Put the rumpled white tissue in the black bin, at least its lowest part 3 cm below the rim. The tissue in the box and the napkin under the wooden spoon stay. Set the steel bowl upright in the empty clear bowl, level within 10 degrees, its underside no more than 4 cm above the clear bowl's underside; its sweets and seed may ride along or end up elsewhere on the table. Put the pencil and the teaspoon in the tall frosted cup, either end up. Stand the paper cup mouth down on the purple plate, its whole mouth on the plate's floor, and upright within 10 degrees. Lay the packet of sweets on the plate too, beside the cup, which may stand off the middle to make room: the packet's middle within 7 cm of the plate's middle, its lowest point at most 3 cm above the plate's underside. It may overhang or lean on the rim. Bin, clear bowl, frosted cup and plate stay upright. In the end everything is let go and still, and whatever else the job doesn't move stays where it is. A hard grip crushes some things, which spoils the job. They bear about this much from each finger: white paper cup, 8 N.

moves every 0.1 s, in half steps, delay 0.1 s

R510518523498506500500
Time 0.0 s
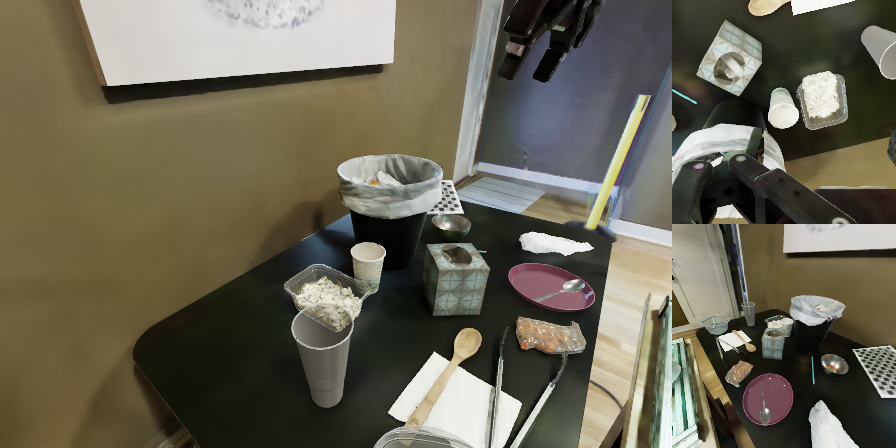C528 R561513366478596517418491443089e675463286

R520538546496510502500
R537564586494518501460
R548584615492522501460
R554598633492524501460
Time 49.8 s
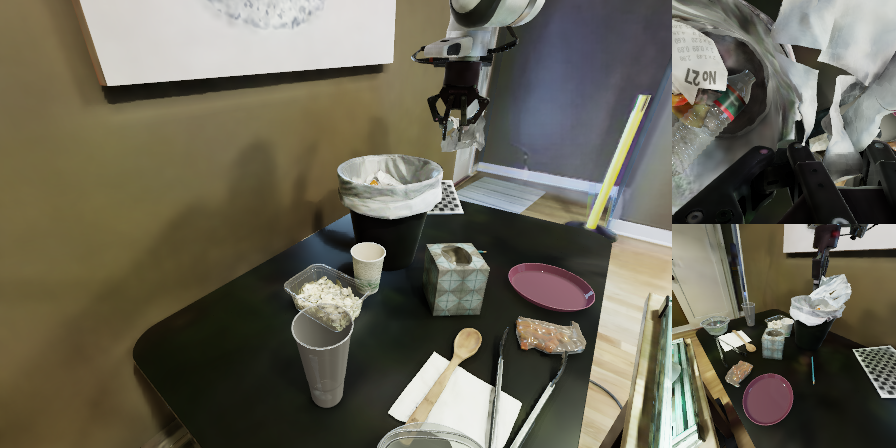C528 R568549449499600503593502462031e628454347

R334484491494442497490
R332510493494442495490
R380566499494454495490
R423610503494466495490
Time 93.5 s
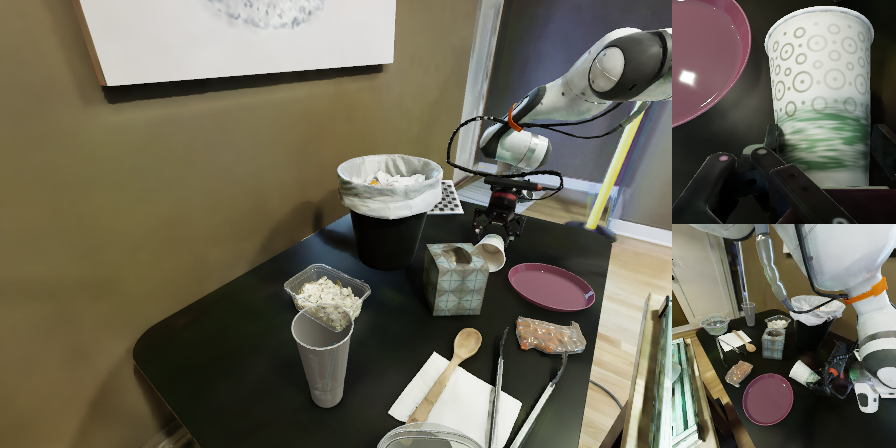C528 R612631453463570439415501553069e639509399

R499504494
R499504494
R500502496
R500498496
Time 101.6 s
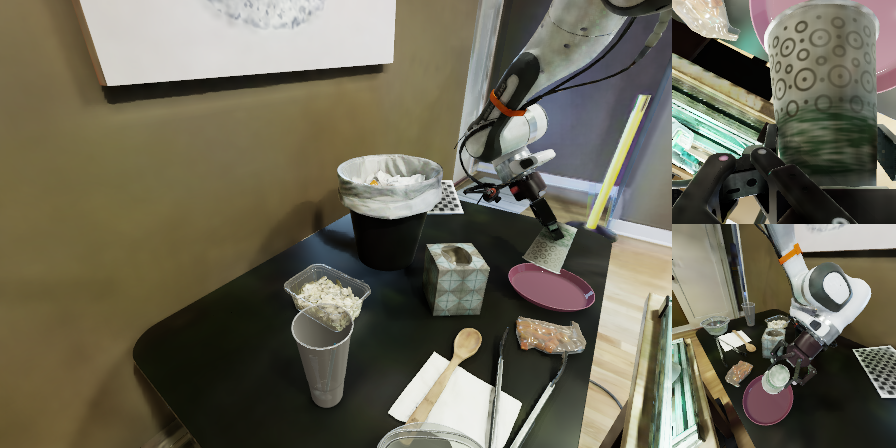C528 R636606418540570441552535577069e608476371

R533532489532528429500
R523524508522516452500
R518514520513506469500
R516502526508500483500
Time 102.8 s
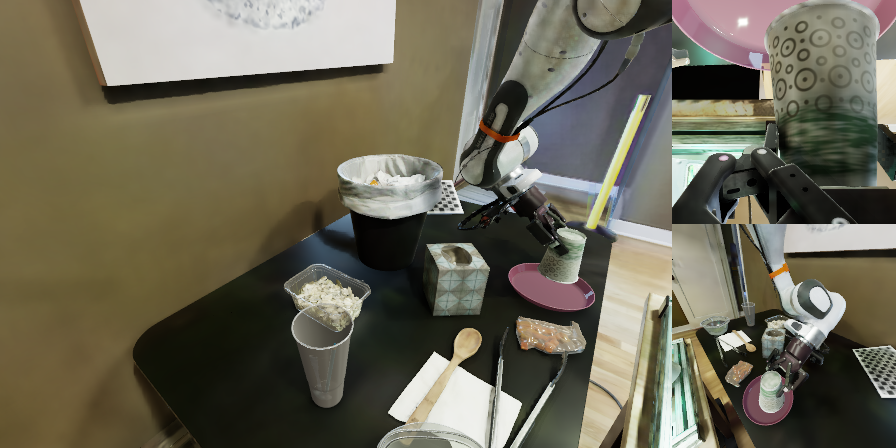C528 R640610415555563445570500571069e599480370

hold
hold
hold
hold
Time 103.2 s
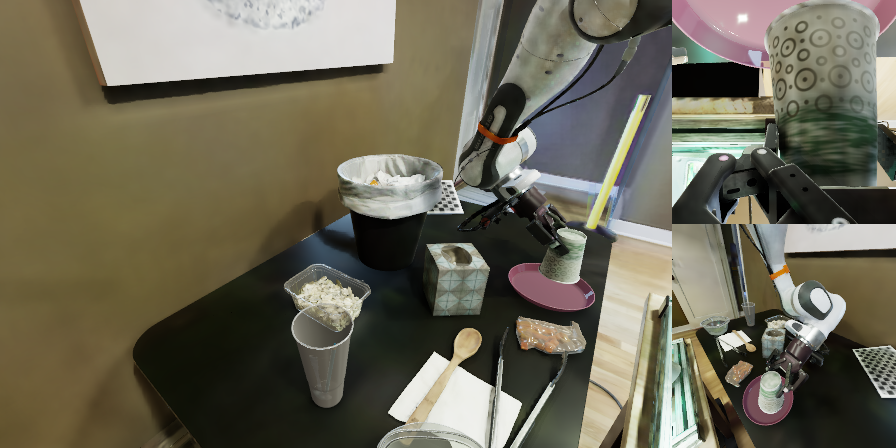C528 R641610415556562445570500571069e599481370

R505510490
R510520481
R510534479
R510546479500500500500e480526504
R503552484e475530506
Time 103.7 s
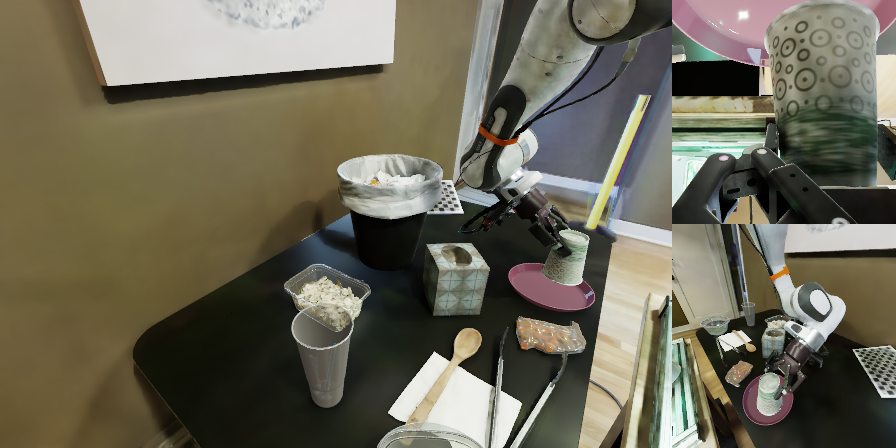C528 R642611414556561444571500571069e599482371

R499552490
R495546493
R492540497
R490530499501498506500
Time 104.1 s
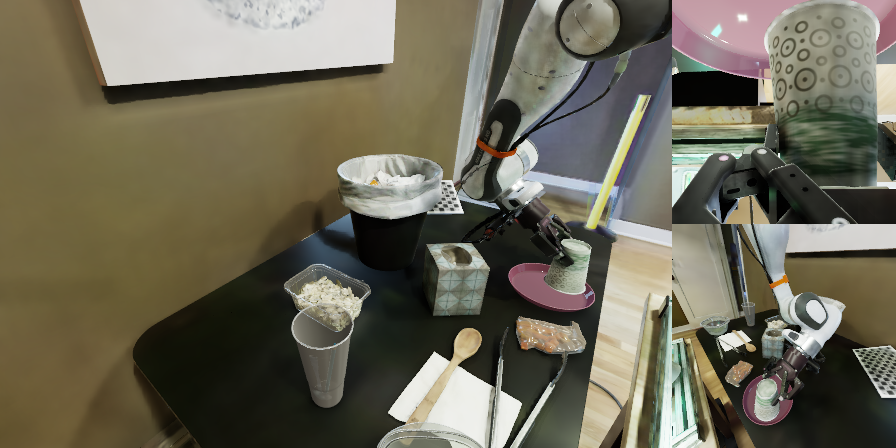C528 R644617412557559443571499571069e596486372

R488522501501498506500e482512494
R488516503503498506500e485510493
R490514503503498506500
R492512503503498506500
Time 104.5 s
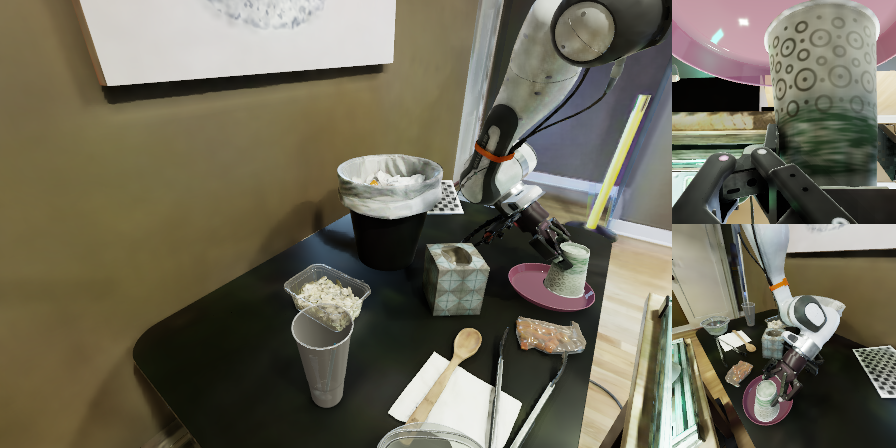C528 R643618412557559443571499570069e596487372

R494512503501498506500
R496508502502498504519
R500506500502498502519
R500504498500500500516
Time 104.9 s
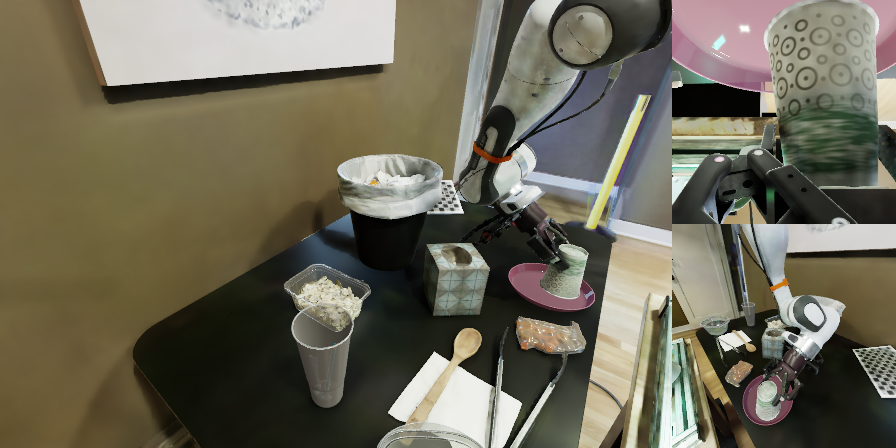C528 R642619413556561444570500571078e594488372

R500502496500500500506
R501500494
R500498496
hold
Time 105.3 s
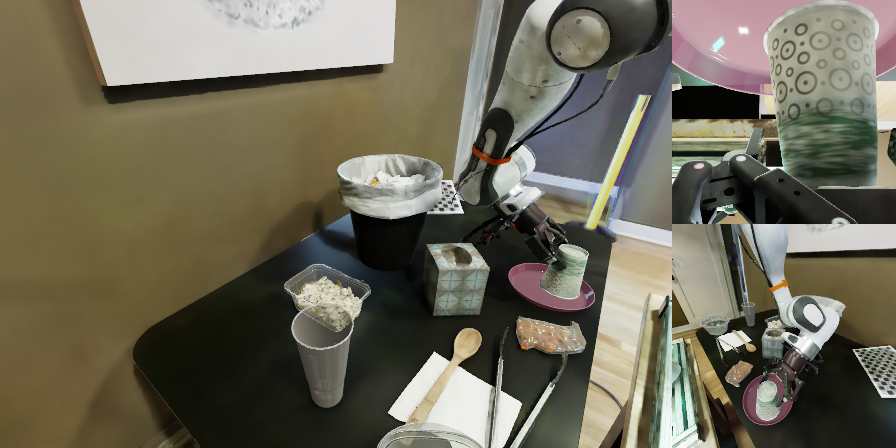C528 R642620413556561444570500571089e594488372

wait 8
R489478509
R480458518
R465428533
R454402542
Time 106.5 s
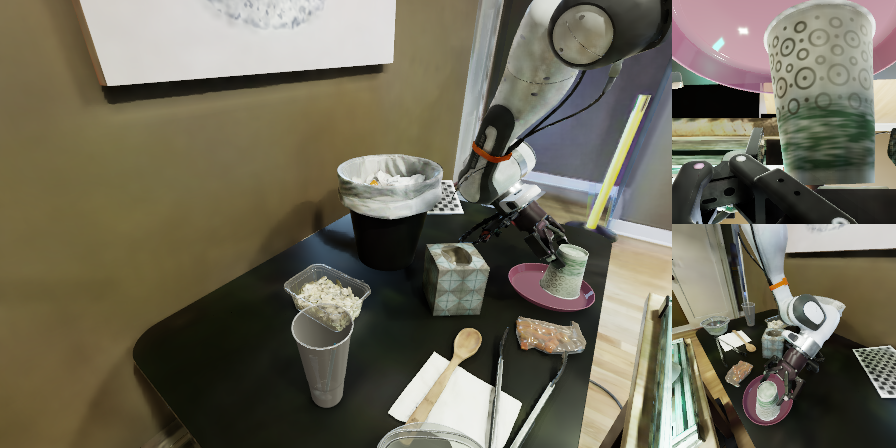C528 R641617414556562445570500571089e595485370

R437388537499492516500
R425384525497484530500e541416447
R427432467498472548460e563390425
R432480412499464560460
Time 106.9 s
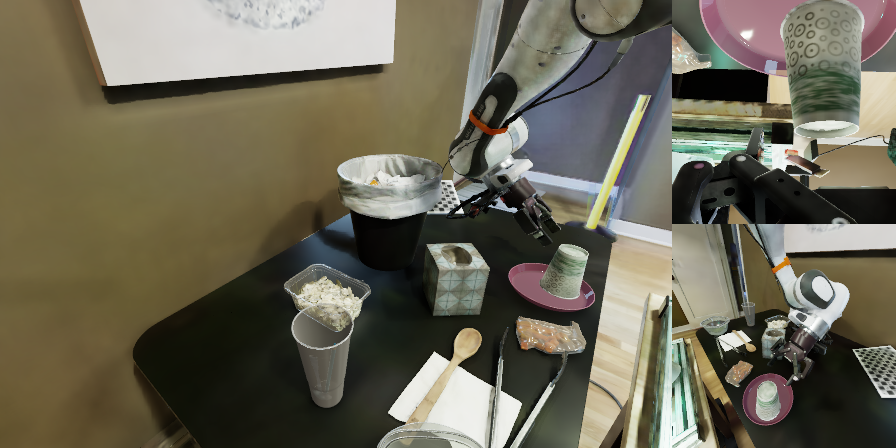C528 R631605419552568448567506574087e598478365

R438528364502458568460
R442552338504454573460
R439556328508452573460
R435552330512450573460
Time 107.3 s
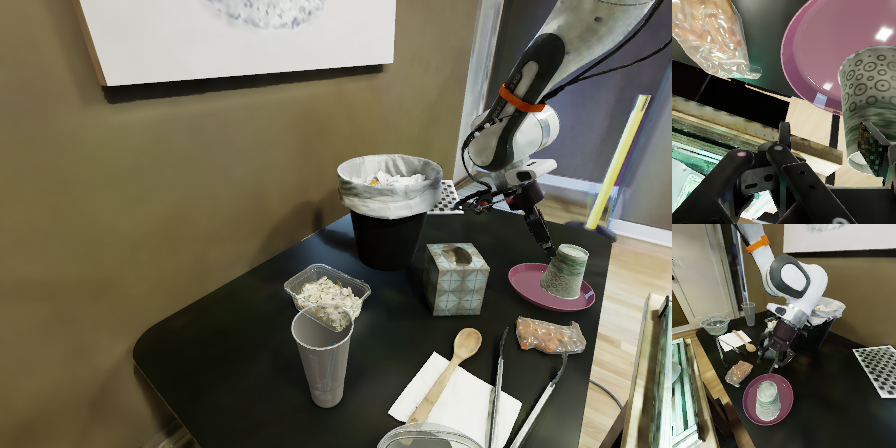C528 R621610401536585460540525588043e610462352

R434554340516448572460
R433558347518448570468
R452556385517456556478
R475554421514464541489
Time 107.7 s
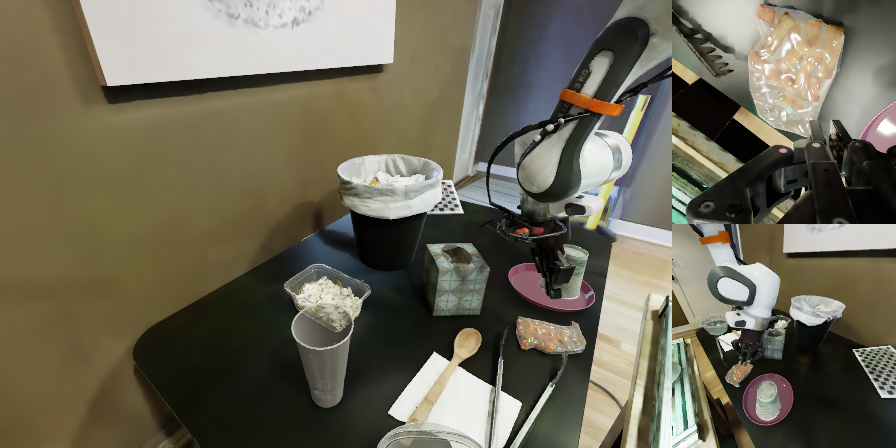C528 R612619381514595473510526596007e620455345

R493544463512474525500
R501540490509480517500
R503530506505488509500
R501522510502494502500
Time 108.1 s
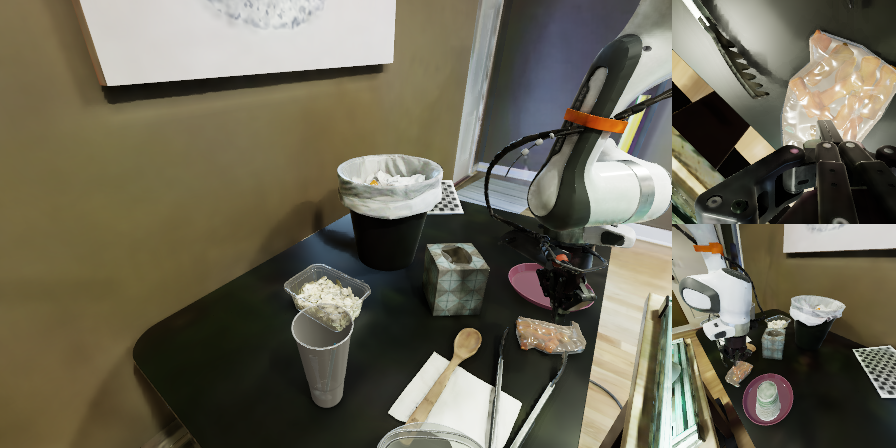C528 R610625372502598481493520598000e618455344

R499516510
R493512509
R491510509
R491510509
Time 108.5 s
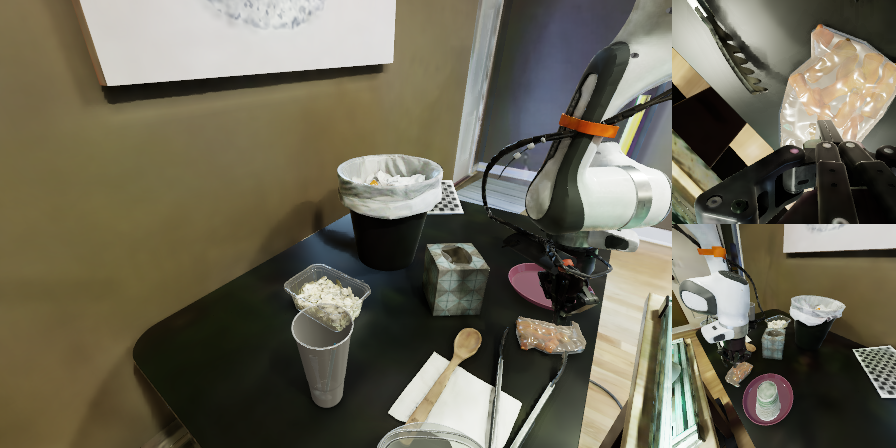C528 R611626372502598482491519598000e617456346

R493510511
R495508510
R497506506
hold
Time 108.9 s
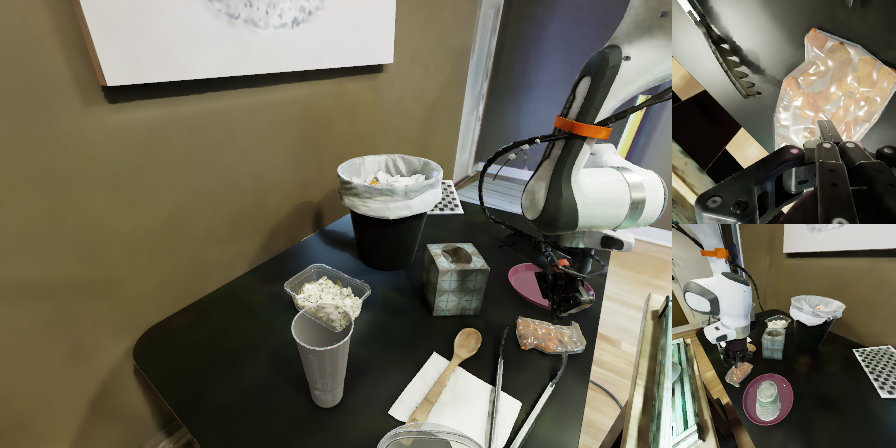C528 R610627373502598482491519598000e616457347

hold
R498498496
R498496496
R498496496
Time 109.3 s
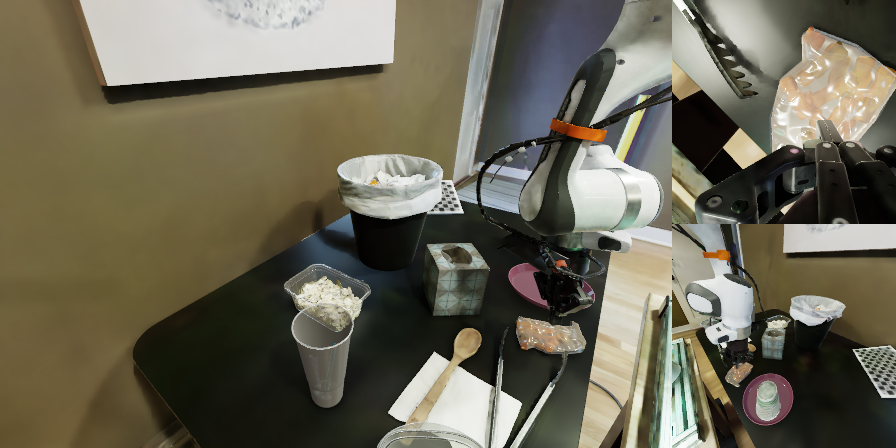C528 R610628373503598481491519598000e615458348

R498496496
R498496496
R498496498
R498496498
R498496498
R498496500
R499510490
R500526480
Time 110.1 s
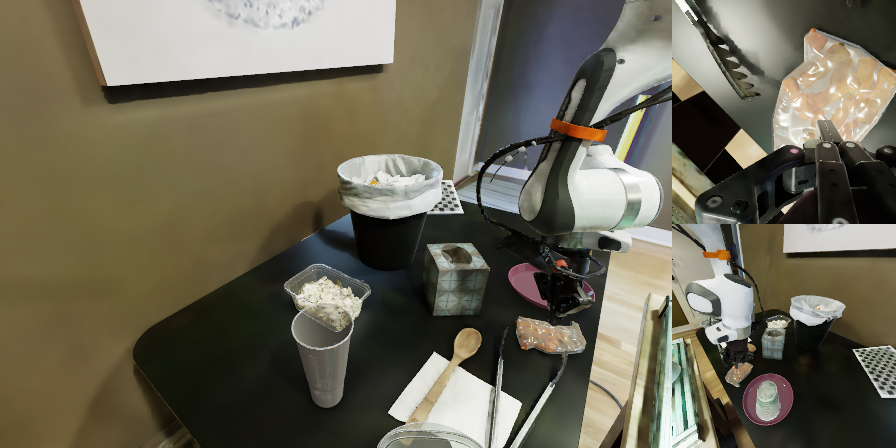C528 R610627373502598481491519598000e615458348

R502538482
R509546491
R514550501
R511550507
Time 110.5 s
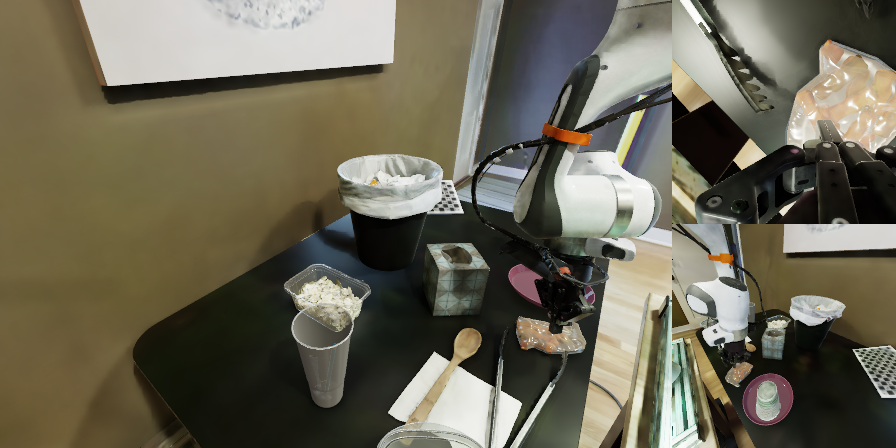C528 R608630369500598480491520598000e613459350

R511544509
R509536509
R509530509
R509526509
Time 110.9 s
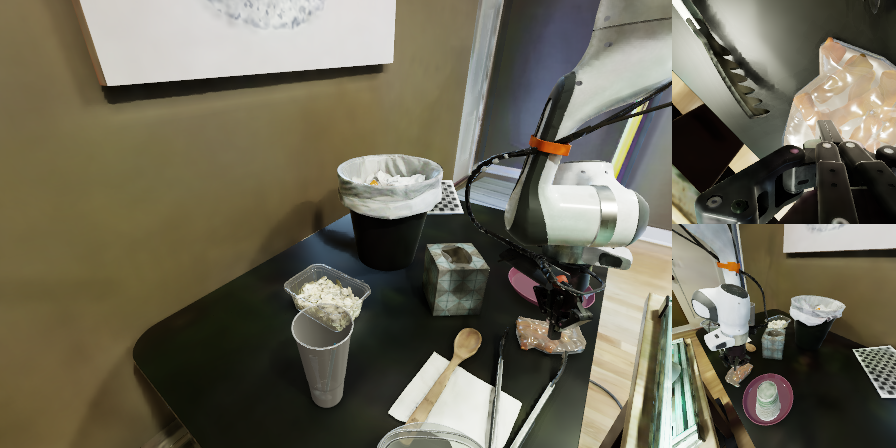C528 R609634369500598480491520598000e611463356

R507524507e476524520
R509522507e474524520
R509524507
R508524505503498494500
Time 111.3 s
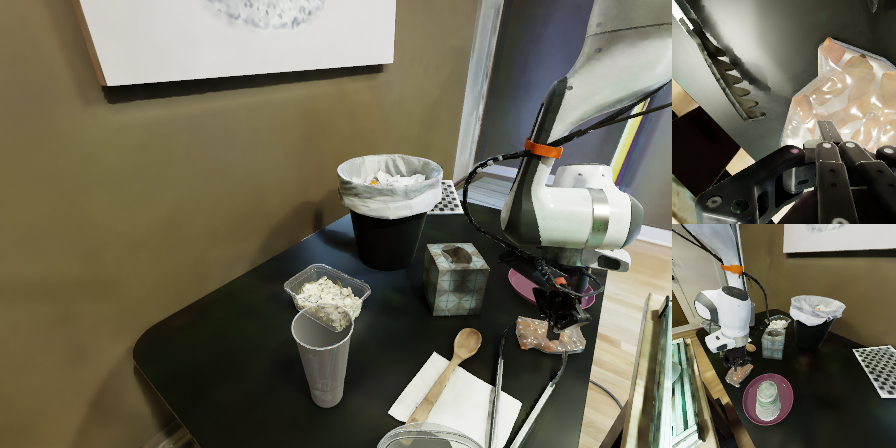C528 R609635370499598480491520598000e610464357

R507522507503494494500
R505522507503490494500
R503520510503484494500
R501520512503478494500
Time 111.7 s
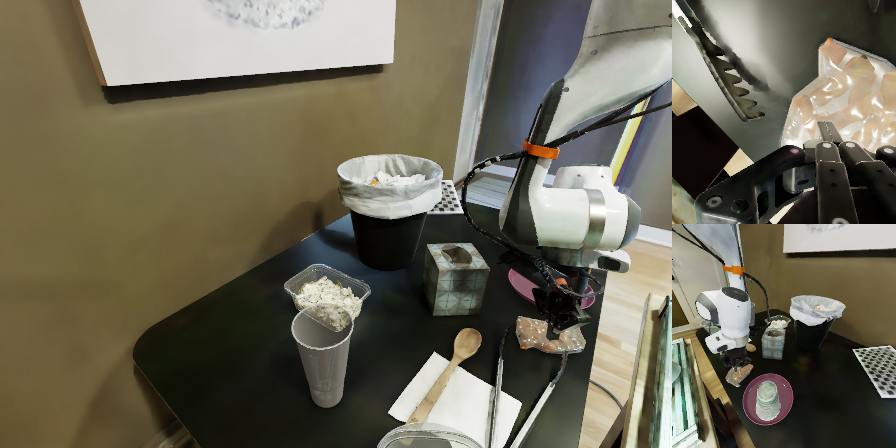C528 R609636370499598480490520597000e610465358

R499520516503470494500
R496520520503464492500
R496520522503462492500
R496520522503460492500
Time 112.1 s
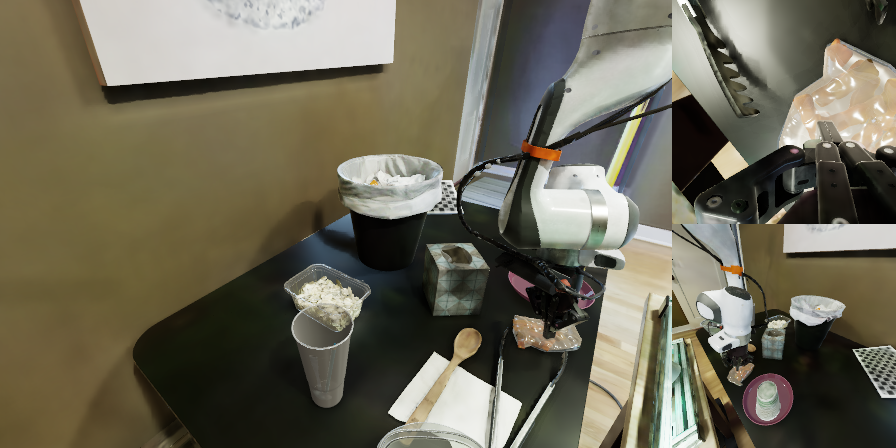C528 R607636371502598480477519595000e608465357

R494520520501462494500
R494520520501462494500
R496520518501464494500
R496520518501468494500
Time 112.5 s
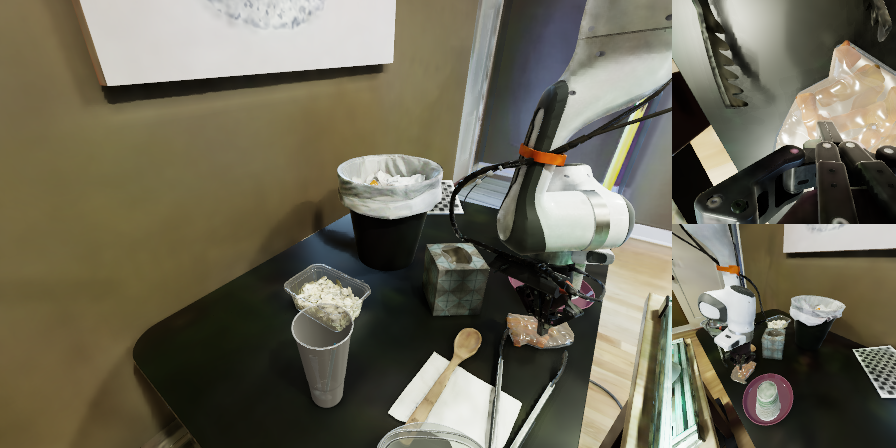C528 R606636374505598482460519590000e606465355

R499520514501474494500
R501520512501478494500
R503520510499484494500
R505520509498490496500
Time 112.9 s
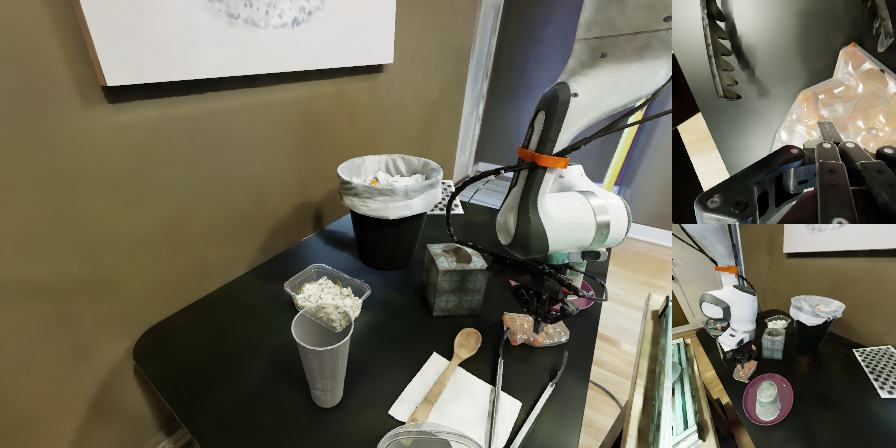C528 R604636375508598483450518585000e604465353

R505508509500494496500
R505496509500494496500e482500478
R507480517515506491500e482490456
R506466523531518489500
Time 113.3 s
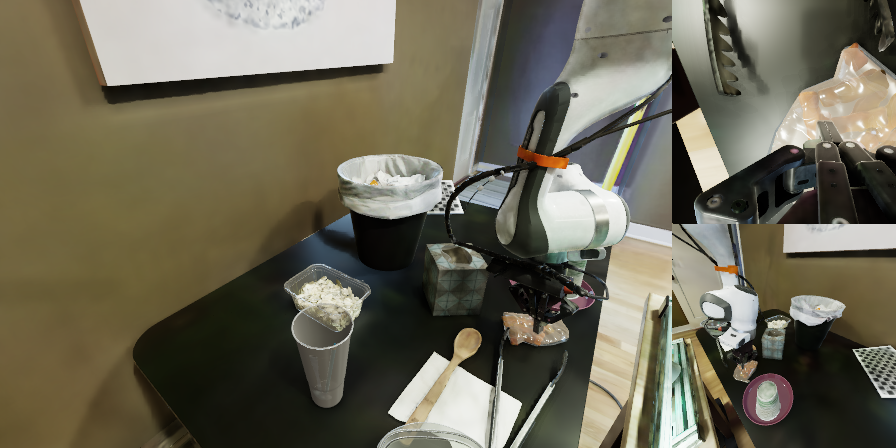C528 R605635376509598484449518584000e603465351

R504462518537526489500
R507458513539528489500
R510468505529520493500
R510478503518512496500
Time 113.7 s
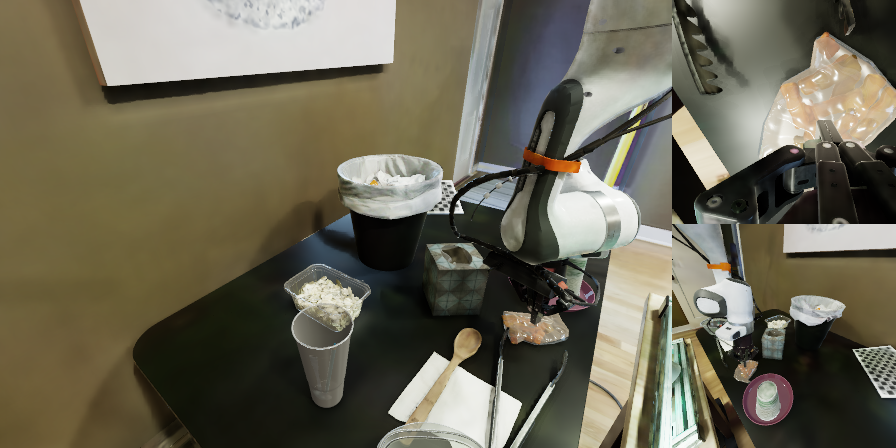C528 R604631379512599497459508591000e601463345

R510486503512506497500
R511490507508504499500
R511492509508502499500
R509494507508502499500
